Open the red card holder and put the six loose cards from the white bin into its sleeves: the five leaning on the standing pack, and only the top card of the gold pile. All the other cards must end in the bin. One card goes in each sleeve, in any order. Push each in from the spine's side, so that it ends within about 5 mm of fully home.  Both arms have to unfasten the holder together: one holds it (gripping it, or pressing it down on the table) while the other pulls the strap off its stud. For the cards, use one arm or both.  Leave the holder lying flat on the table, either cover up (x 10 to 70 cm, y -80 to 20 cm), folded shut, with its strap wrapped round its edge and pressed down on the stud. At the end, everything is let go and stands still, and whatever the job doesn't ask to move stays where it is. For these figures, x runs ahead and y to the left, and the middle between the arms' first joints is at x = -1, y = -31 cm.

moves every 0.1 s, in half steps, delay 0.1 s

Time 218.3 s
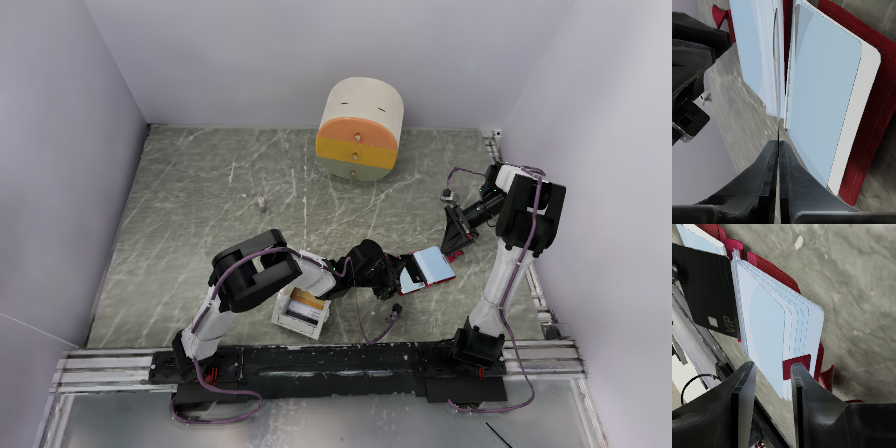C558 R578726370427564474560577522023 L554727359587546518456588483000

R489522508 L510494503
R489518508 L508492503
R493510509 L508488503
R497500510 L508488503
R499498508 L508490503
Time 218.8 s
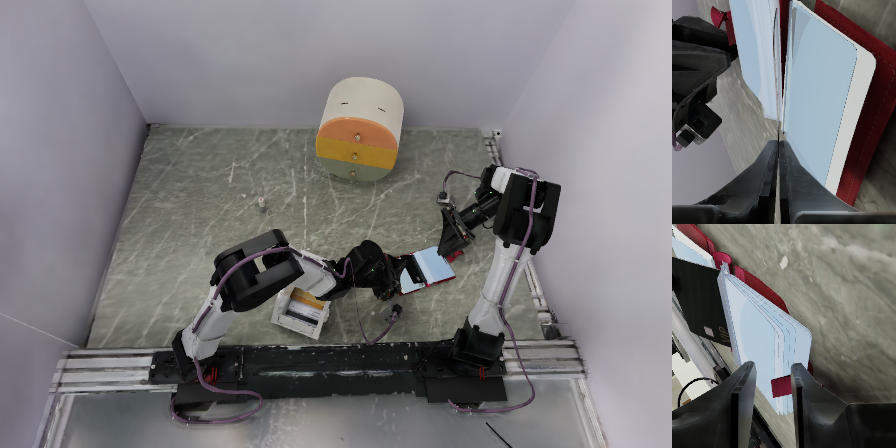C558 R577729371427562473559578521023 L554727359587546518457589484000

L508490503
L508490503
L508490503
L506492503
L504496501
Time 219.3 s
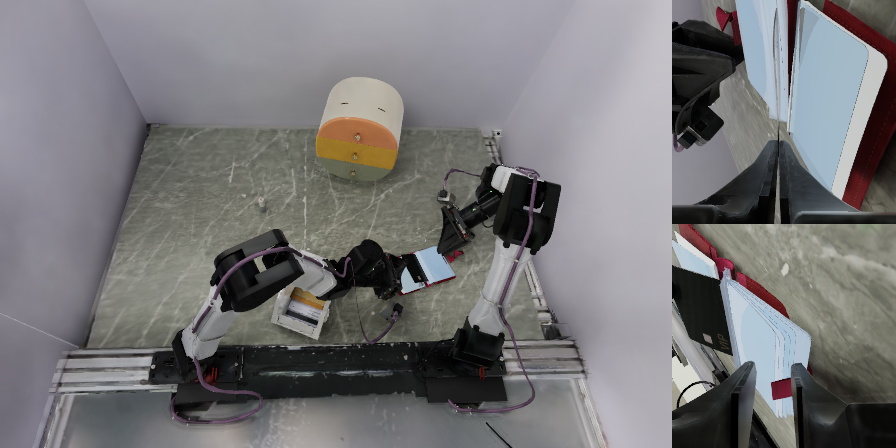C558 R577729371426562474558578522023 L555726360588545518458589484000

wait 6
L504500501
L506500501
L510500501
L510502501
L512502502
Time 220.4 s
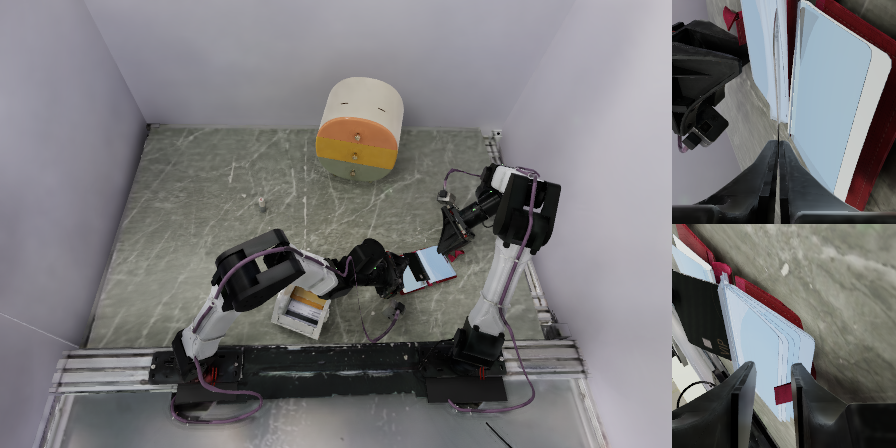C558 R577729371426562474558578522023 L556726360588544518458589485000

L514500502
L518496503
L518496503
R498498498 L520496503
R497498495 L522496503
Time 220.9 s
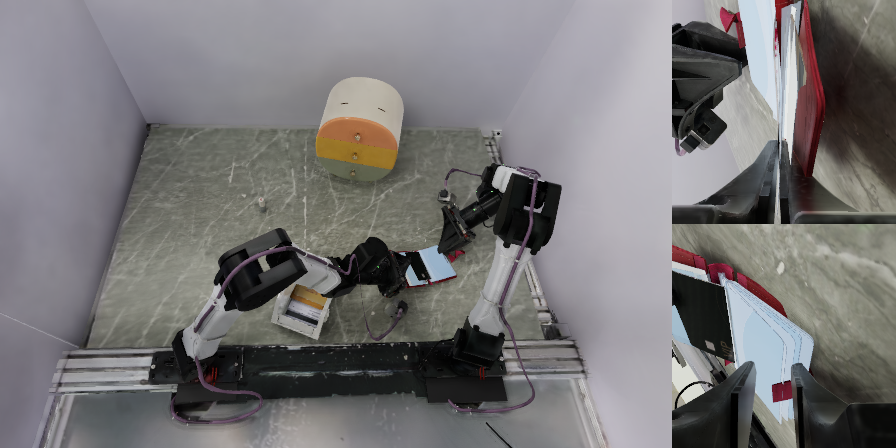C558 R577729372427563474559578522023 L558726361587545518457589484000

R497498495 L525496506
R495498495 L527494508
R493498493 L523494507
R491498493 L521494507
R489498492 L518494505
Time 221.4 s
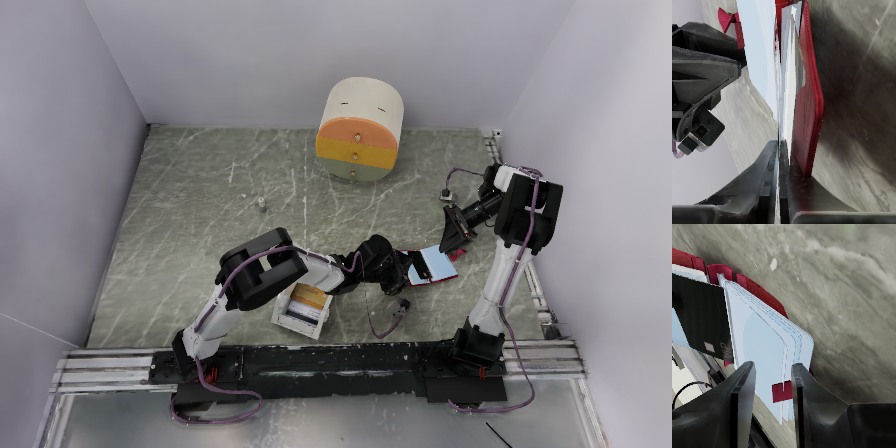C558 R578729372427564475560577522024 L559726362587547517456588484000

R489498492 L518494505
R489498492 L518494505
R489498492 L518494505
R489498492 L518494505
R489498492 L518494505
R489498492 L518494505
R489498492 L518494505
R489498492 L518494505
R489498492 L518494505
R487498492495498503500 L518494505
R489498492 L510496501
R489498492 L502496498
R489498492 L497498495
R489498492 L489498492
R489498492 L485498492
R489498492 L481496489
R489498492 L480494487
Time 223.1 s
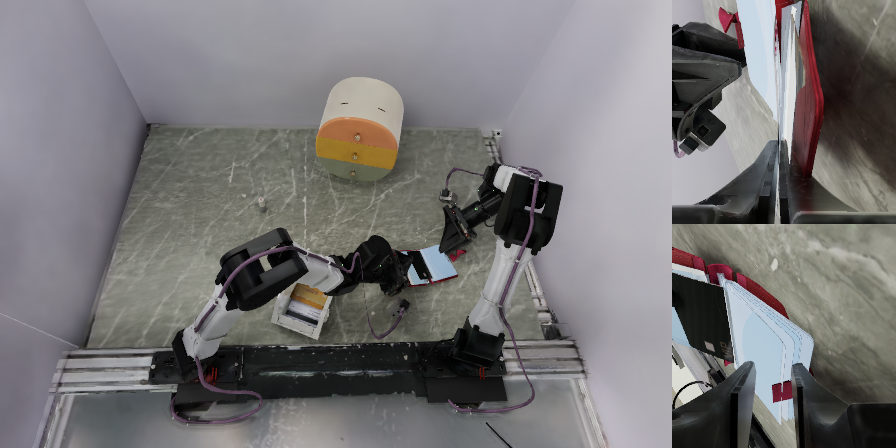C558 R578729372427564475560577522024 L559726362587545518457589485000

R491498493 L478492485
R493498495 L480486485
R495498495 L480482485
R497498495 L484482488
L486482488
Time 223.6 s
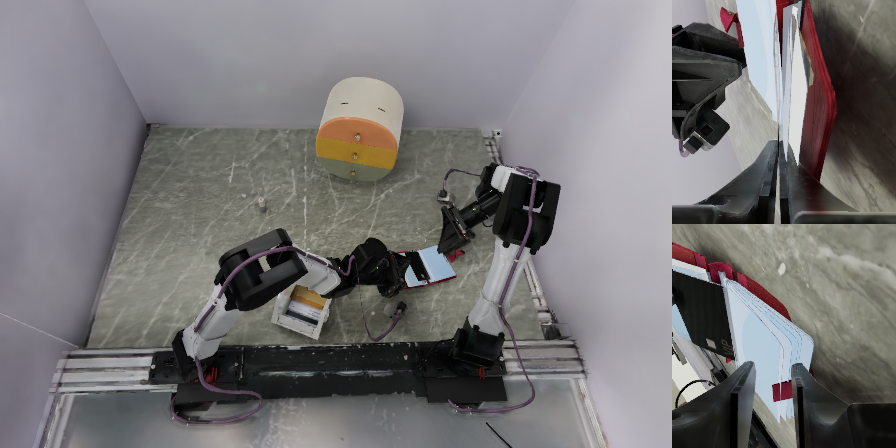C558 R577729371427563473559578522024 L557726361588545518458589486000

L488482488
L487482490
L487482490
L487482490
R504498501 L491482491
R507500505 L497484495
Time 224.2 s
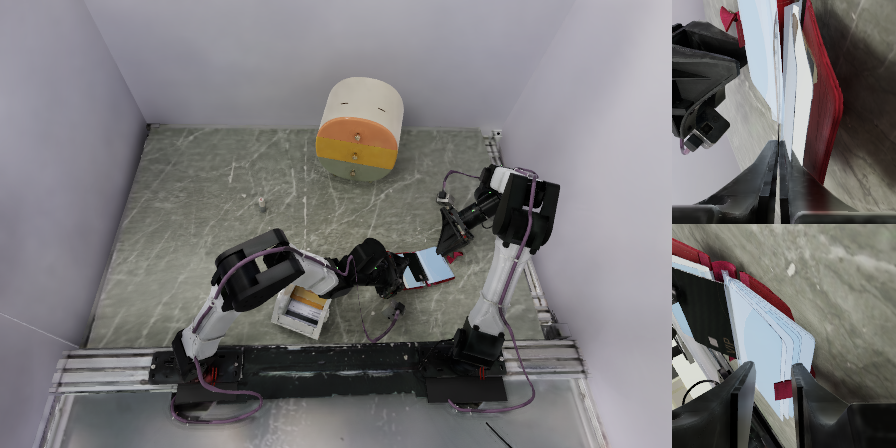C558 R576729370425560473557580519024 L556725360587545518457589485000

R509502507505498497500 L498492498
R509504507505498497500
R509504507505498497500 L498508498
R509504507505498497500 L500506500
R509504507505498497500
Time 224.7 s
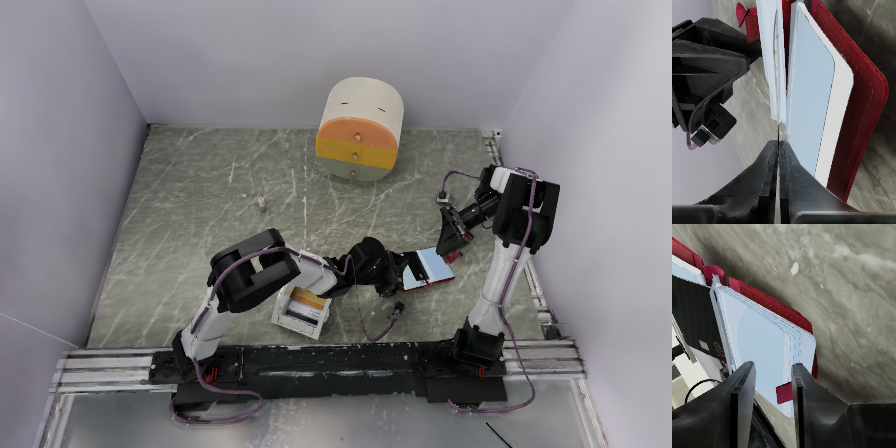C558 R576729370425560473557580519024 L555723360588544518458589485000

R507504505
R506504503
R504504501
R504504501
R504504501
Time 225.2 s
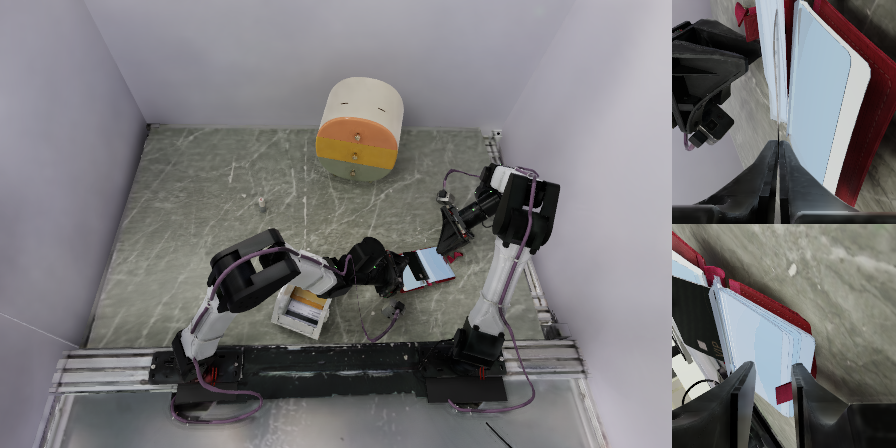C558 R576729371426561473558579521024 L555724360588544518458589485000

R502502500
R502502502
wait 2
L498510500
L496516499
L496516499
L492516497
L489516494
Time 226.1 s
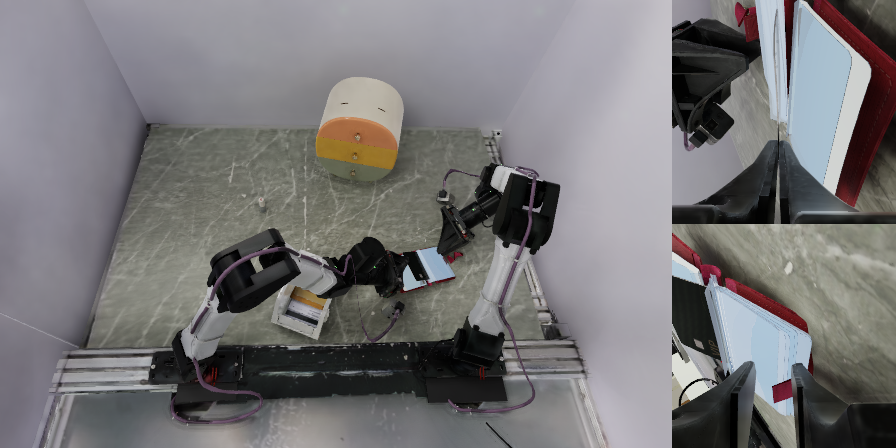C558 R577729371426562473558579521024 L555724360588544518458589485000

L485514494
L485510494
L484500496
L487492494
L488492496
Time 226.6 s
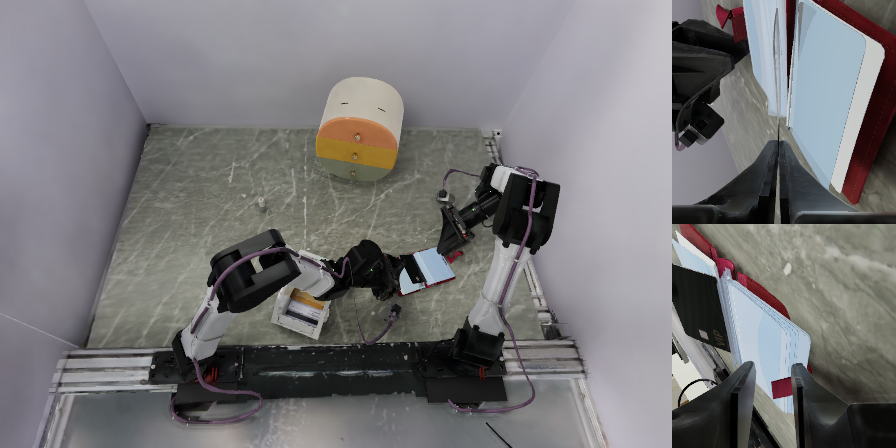C558 R577729371426562473558578521024 L553726359587546518457589484000

L492486497
L496482499
L496482499
L496482499
L496484499
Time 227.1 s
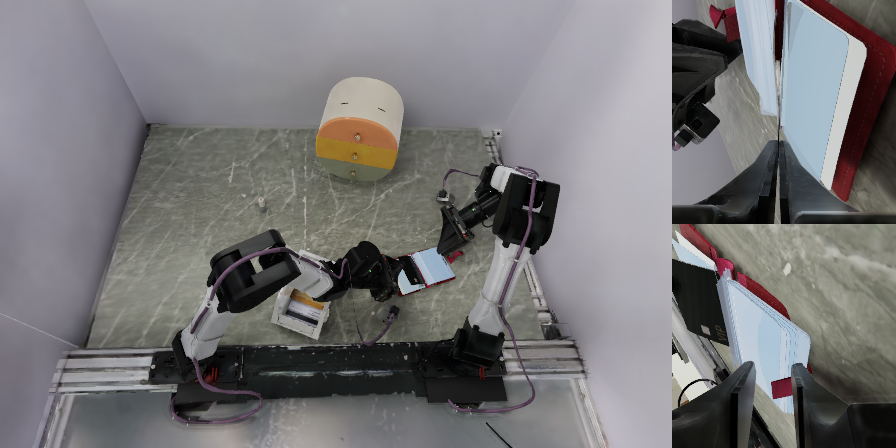C558 R577729371426562473558579521024 L553727358587546517456588484000

L498484500
L500488502
L498496502
hold
L498506500
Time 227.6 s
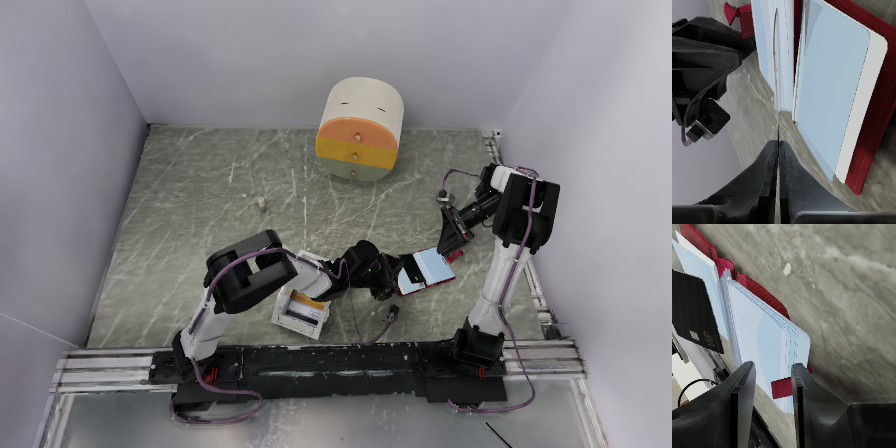C558 R577729371426562473558579521024 L552724358588544518458589485000

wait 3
L505496505
L513492506
L519492509
L523492511
L525496510
L517508507
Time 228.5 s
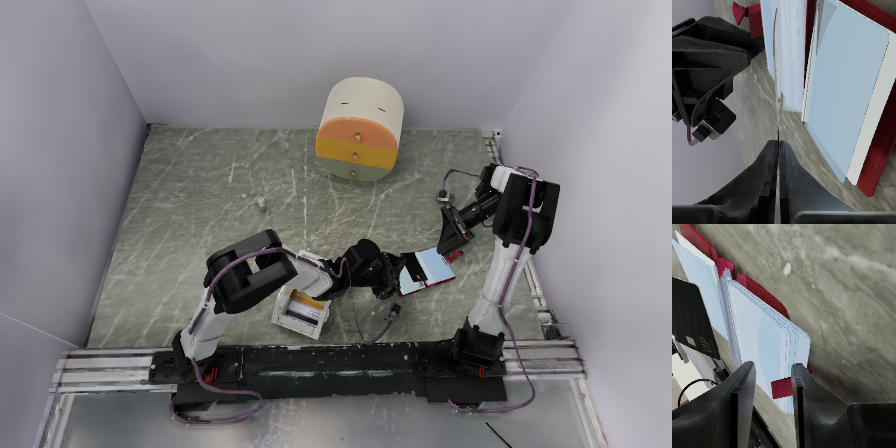C558 R577729371426562473558579521024 L554721359589542518460591486000

L510522503497500506500
L506530501497500508500
L506532501497500508500
L506532501497500508500
L506534501497500508500
L506534501497500508500
L506534501497500508500
L506534501497500508500
L506534501497500508500
L504530499497500508500
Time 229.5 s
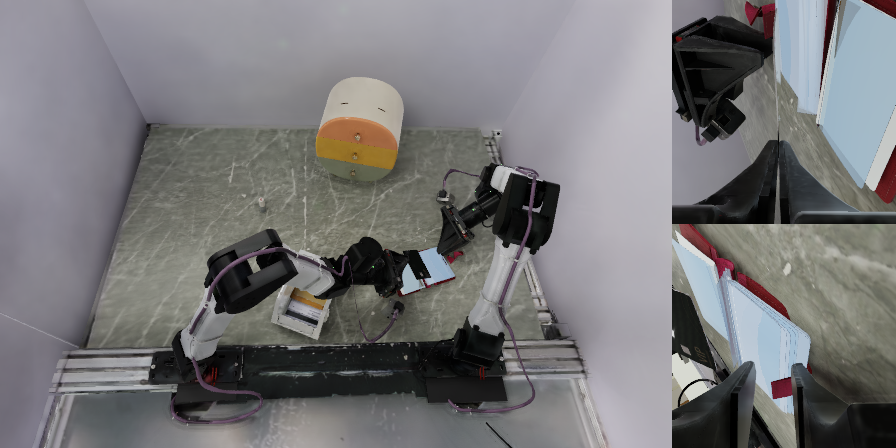C558 R577729371426562473558579521024 L555722360589542518460591486000

L502522498497500506500
L502508498
hold
hold
hold
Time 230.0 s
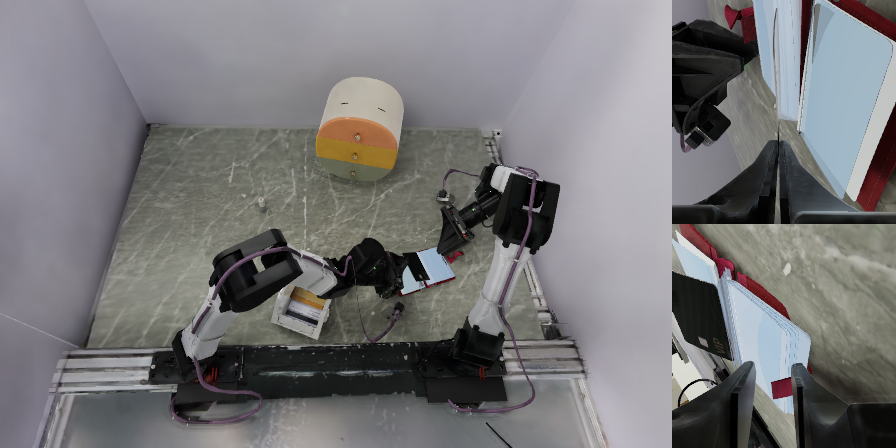C558 R577729371426562473558579521024 L556725360588545518458589485000

hold
L500502500
hold
L500504500
L500504500
L500504500
L500504500
L500504500
L500504500
hold
L498504500
L498504500
L498504498
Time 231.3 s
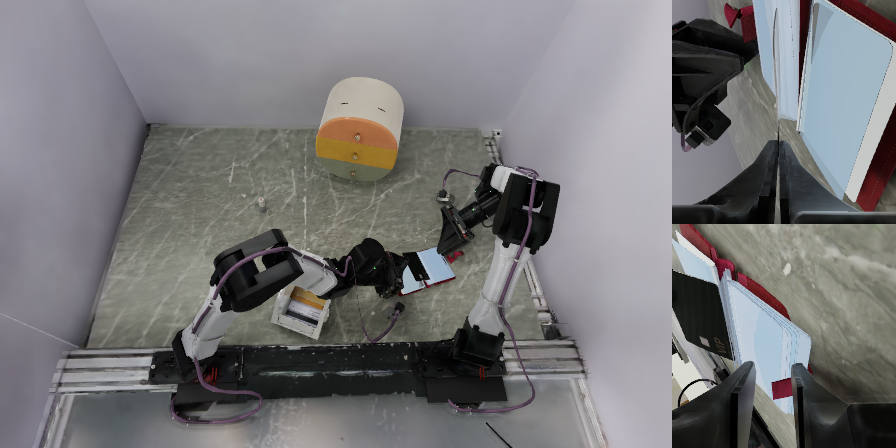C558 R577729371426562473558579521024 L556725360588544518458590485000

L498504498
L498504498
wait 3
L500504500
L504504501
L506504501
L510504501
L513504506
L515502506
L517502507
L518502505
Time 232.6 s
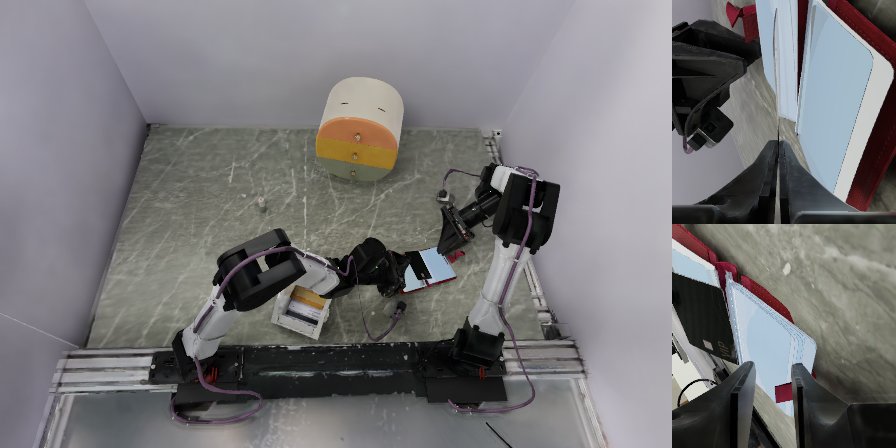C558 R577729371427562473558578522024 L558725361588543519459590486000

L516502504
L510502501
R496500497 L506502501
R496500497 L506502499
R496500497 L506502499
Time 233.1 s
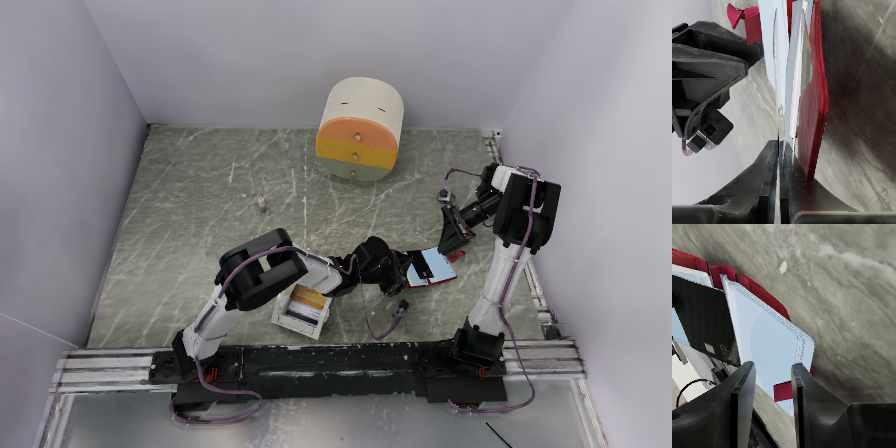C558 R577729371427562473559578522024 L559725362588544519458590485000

R496500497 L506502499
R496500497 L506502499
L506502501
L506502499
L506502499
L506502499
L506502499
L506502499
L506502499
L507500497
L505502495
L505502495
L505502493
L505502491
L505502491
L506502489
L506502489
L506502489
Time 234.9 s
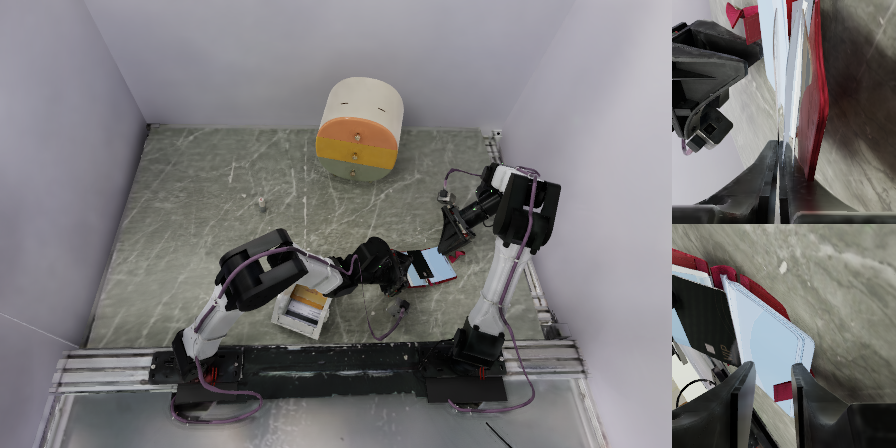C558 R577729371427562473559578522024 L559725362588544519458590485000

L506502489
L506502489
L506502489
L506502489
L506502489
L505502491
L505502491
L506502489
L506502489
L505502491
L505502491
L499502490
L494500489
L488500488
L484500486
L480498485
L478496485
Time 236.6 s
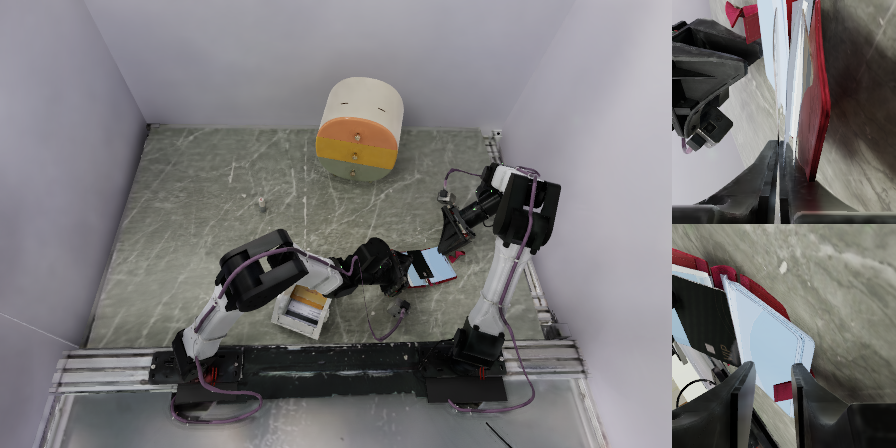C558 R577729371426562473558578522024 L558725362588544520459590486000

R498480498 L476492484
R498464498 L476490484
R500462498 L476490484
R491460495 L480490487
R483458493 L484490488
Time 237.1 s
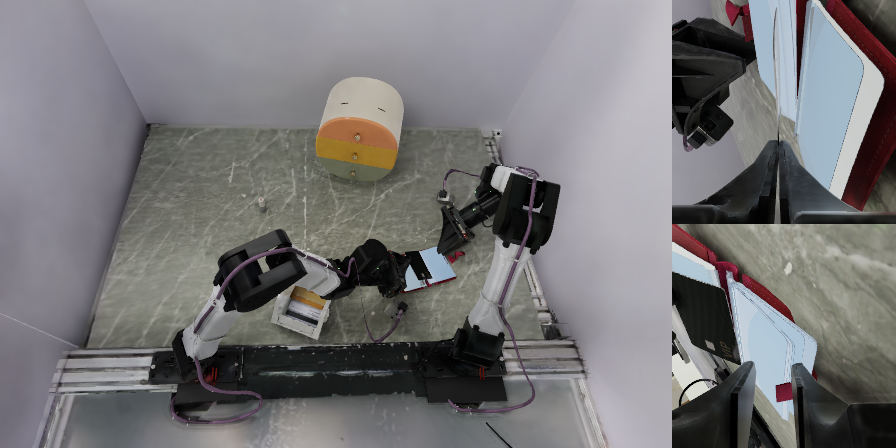C558 R577729371426562473558579521024 L557725361588544520459590486000

R479458491 L484490488
R477464491 L485488490
R475470490 L485488490
R479476495 L489490492
R495484505 L493486495
